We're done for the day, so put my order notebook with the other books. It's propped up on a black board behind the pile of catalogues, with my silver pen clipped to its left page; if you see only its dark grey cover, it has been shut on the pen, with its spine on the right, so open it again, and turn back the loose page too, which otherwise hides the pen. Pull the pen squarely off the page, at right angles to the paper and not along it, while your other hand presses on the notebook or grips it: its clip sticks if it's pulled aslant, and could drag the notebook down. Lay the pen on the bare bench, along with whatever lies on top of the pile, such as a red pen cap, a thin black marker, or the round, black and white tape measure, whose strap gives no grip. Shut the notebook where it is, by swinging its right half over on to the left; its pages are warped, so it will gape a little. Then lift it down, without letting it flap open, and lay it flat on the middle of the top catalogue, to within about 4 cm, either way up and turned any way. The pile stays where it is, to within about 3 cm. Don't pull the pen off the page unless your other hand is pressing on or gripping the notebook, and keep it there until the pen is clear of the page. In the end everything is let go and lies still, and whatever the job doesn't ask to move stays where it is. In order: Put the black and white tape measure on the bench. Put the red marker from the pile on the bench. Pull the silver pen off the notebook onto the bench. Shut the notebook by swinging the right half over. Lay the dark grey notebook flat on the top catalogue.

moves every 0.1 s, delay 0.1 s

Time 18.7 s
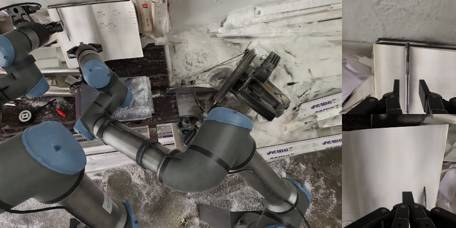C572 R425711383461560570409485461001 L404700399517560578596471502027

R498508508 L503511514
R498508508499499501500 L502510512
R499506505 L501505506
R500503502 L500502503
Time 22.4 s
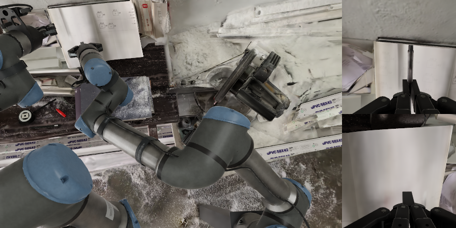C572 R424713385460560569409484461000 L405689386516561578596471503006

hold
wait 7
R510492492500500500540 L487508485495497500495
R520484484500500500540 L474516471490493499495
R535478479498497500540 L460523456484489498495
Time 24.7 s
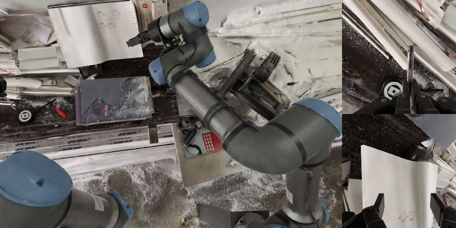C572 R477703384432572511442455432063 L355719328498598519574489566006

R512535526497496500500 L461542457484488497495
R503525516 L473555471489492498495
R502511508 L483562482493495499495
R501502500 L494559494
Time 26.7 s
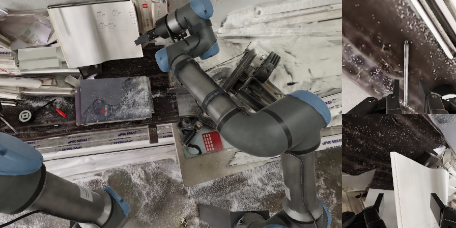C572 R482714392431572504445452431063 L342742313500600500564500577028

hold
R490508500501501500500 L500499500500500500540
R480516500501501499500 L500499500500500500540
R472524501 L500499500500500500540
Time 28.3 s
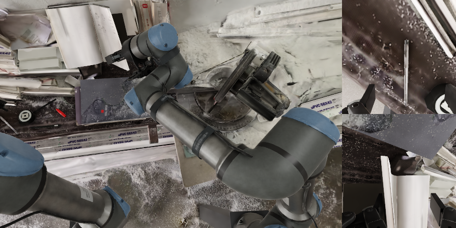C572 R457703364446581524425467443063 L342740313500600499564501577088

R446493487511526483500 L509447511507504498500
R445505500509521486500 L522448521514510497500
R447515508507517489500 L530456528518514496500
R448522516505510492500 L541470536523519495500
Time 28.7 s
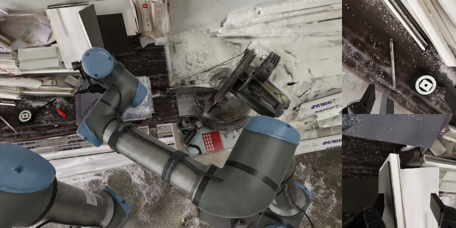C572 R438702360474584547406490466063 L347723318503599510570490571088

R448522516504508494500 L544478540525520494500
R454509512502503497500 L546487542527521494500
R459496507 L547489542527520494500
R496478494498497502500 L547491542527521494500
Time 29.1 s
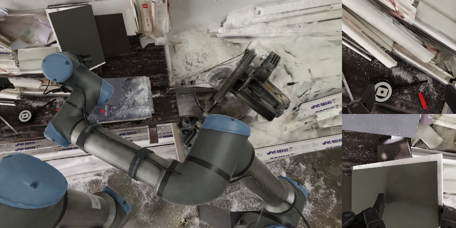C572 R421708365484583553403498474063 L363715333516591539583466545088

R527470484496493505500 L548491542527521494500
R557466475494489507500 L548492542527521494500
R560463476494489508500 L548493541527521493500
R565467476493489507500 L547493541526521493500
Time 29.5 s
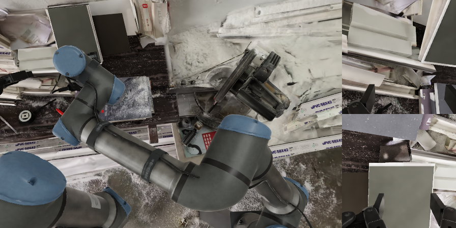C572 R430699360475585546407491466063 L380711349535571560587451507088

R564466477494490507500 L546494541525521493500
R565466480495491506500 L539495543522517493500
R566466482496493506500 L532497544519515491500
R568466487497495504500 L522500544513511490500
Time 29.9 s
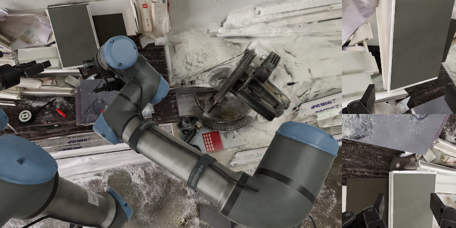C572 R454688352463586536412481456063 L396709364556547568580447471088

R568468490499497503500 L517502542509510489500
R568468493 L509504540504507490500
R569469494 L506505538502506490500
R560472496 L502506535501504490500
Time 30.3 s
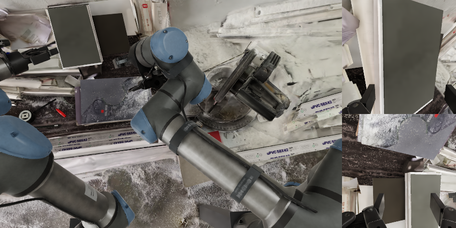C572 R478677349459585533415477453063 L401709379569532565568441456088

R551477497 L502506532500503490500
R528487498 L500504519500502494500
R513494499 L500502508
hold
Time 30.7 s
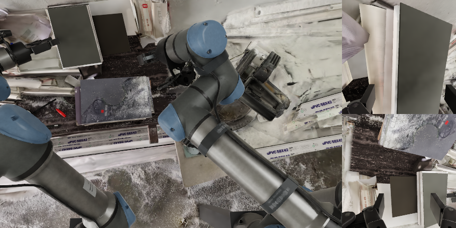C572 R494670348459585533415477453063 L402711389574525562560435454088

hold
hold
L496506505500501499500
L494511509500503497500
L502512513500506495500
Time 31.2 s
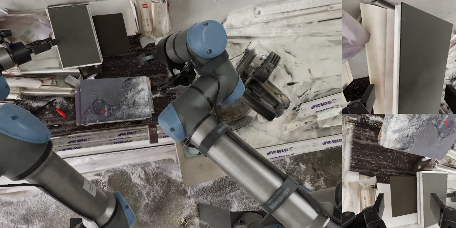C572 R494670348459585533415477453063 L401712389575524561559434453088

L513509513501508493500
L521506512501508494500
L521505510502506494500
L520504508501505496500
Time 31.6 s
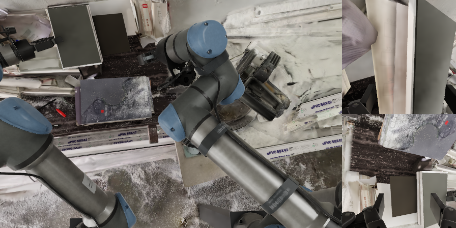C572 R494670348459585533415477453063 L405715394582518555550431448088

L519504508501504496500
L511502505500503498500
L505502502
hold
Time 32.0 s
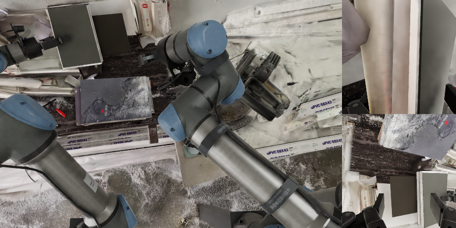C572 R494670348459585533415477453063 L410716396585514551544429445088

hold
hold
hold
L497494491500500500460
L493487483500500500460
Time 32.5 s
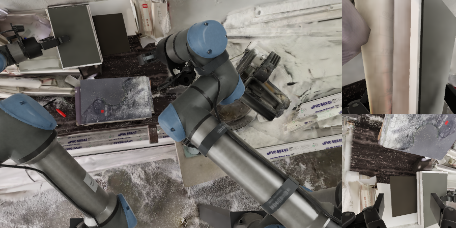C572 R494670348459585533415477453063 L410716396585514551544429445088

L494478476500500500460
L497475476501500501460
L503474476501500501460
L506474477501500501460
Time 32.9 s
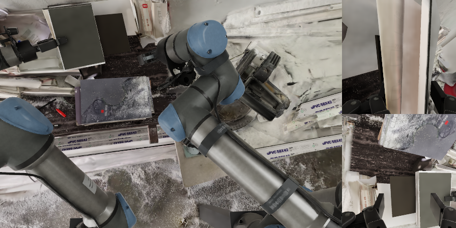C572 R494670348459585533415477453063 L409710388585514551544429445055

L509470477500500500460
L511466476500500500460
L512464477500500500460
L512465478500499500460
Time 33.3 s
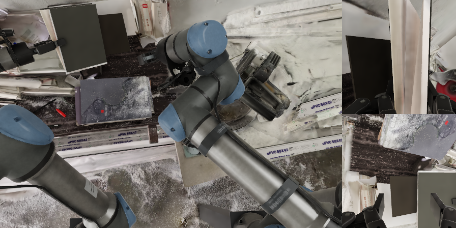C572 R494670348459585533415477453063 L413699380585514551544429445043

L507478487500499500460
L502489494
L499497501
L499498501
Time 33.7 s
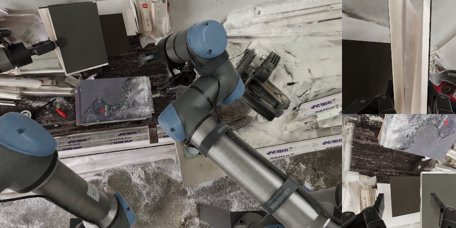C572 R494670348459585533415477453063 L415693376585514551545429445043

L499498501
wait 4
L504498491492496500490
L507497483484491499490
L512496474476486499490
L512495473474485499490
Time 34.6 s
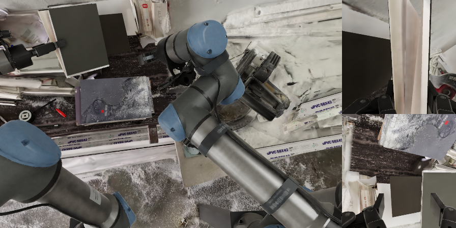C572 R494670348459585533415477453063 L416692372581520555547423457043

L514496470472484499490
L514495469471483498490
L515497470472481498490
L517498470474480498490
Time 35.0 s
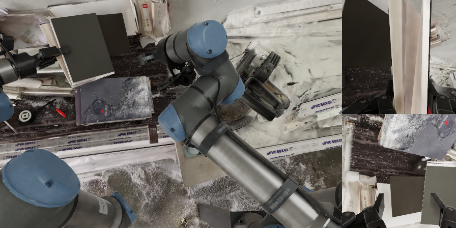C572 R494670348459585533415477453063 L421690362570538560550414496043

L521500470476477498490
L524502471479475497490
L528505473483471497490
L531508474487468497490
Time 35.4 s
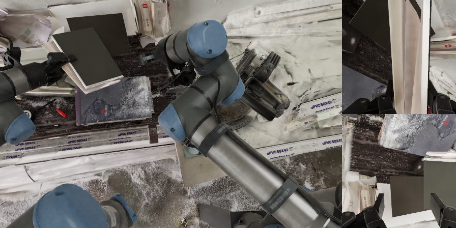C572 R494670348459585533415477453063 L427690353555553564544416531043

L534511476492465497490
L535512478496463498490
L537515479499462499490
L538516479500460500490
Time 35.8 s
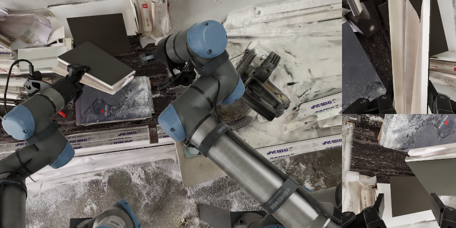C572 R494670348459585533415477453063 L441694343523560577518420557043

L540522479500459500490
L540527479500459500490
L528536485500472500490
L514540491501486500490
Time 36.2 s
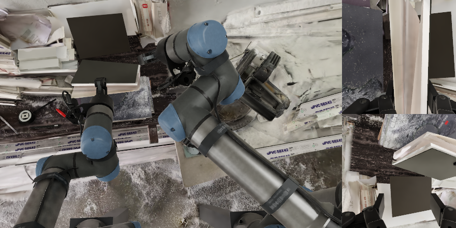C572 R494670348459585533415477453063 L455702336483560578489420559042

L502534498500497500490
L502526499
L501512500
L500506499
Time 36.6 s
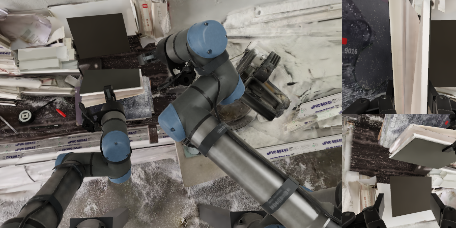C572 R494670348459585533415477453063 L457713335478560577484420558042

L500501498
L500501498
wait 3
L499510496500500500540
L499519493500500500540
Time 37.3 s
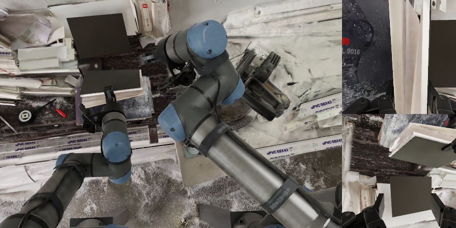C572 R494670348459585533415477453063 L457714335478560577484420558042

L499526490500500500540
L500524490500500500538
L500522489500500500525
L501521488500500500512
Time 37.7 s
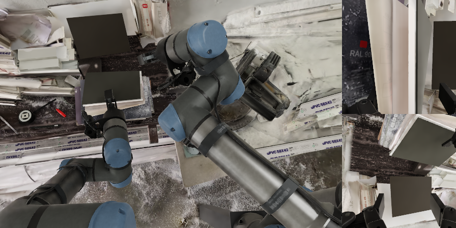C572 R494670348459585533415477453063 L456721332478560577484420558076

L502516481
L503513474
L501495467
L500480464
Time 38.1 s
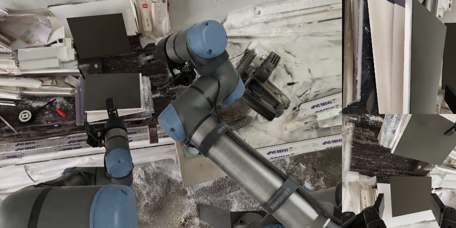C572 R494670348459585533415477453063 L457728324478560577484420558088

L495453468
L492439472
L490437479
L492447482
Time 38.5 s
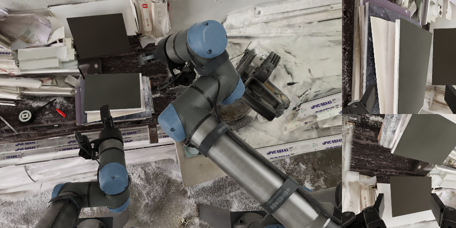C572 R494670348459585533415477453063 L456712312478560577484420558088

L495470491
L498486497
hold
hold
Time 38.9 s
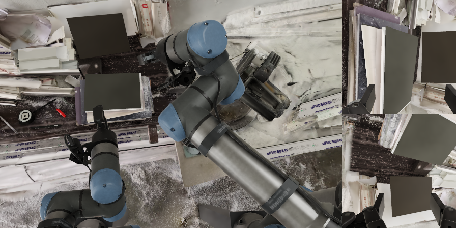C572 R494670348459585533415477453063 L454702309478560577484420558088

hold
hold
hold
hold
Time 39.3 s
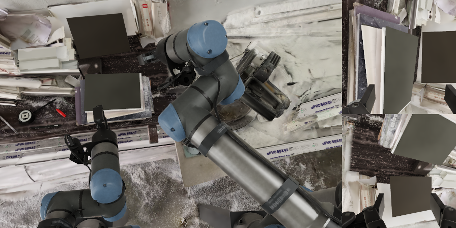C572 R494670348459585533415477453063 L454702309478560577484420558088

hold
hold
hold
hold
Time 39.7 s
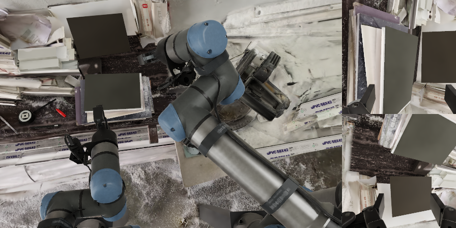C572 R494670348459585533415477453063 L454701309478560577484420558088

hold
hold
hold
hold
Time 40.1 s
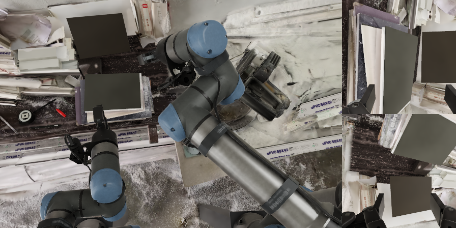C572 R494670348459585533415477453063 L454701309478560577484420558088

done
